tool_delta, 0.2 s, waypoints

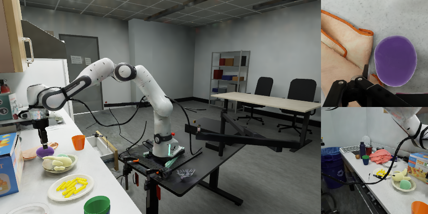R -655 442 966, 0 100 0, 63 0 -78, 88. Camera 707, 0 22 98, 100 0 0

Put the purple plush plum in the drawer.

R505499521500499496501
